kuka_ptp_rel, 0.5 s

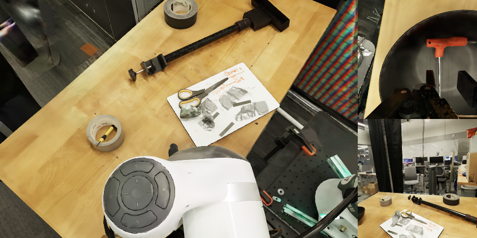R joints 52 4 4 -139 -2 143 118, 281 404 83, 0 -1 -100, 88 47 0, 27. Camera 220 401 656, 35 -29 -89, -64 -77 0

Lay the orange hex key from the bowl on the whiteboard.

PTP_REL {A1 -0.17, A2 5.79, A3 0.05, A4 -0.29, A5 -0.48, A6 6.08, A7 -0.26}
GRIP(26.2)
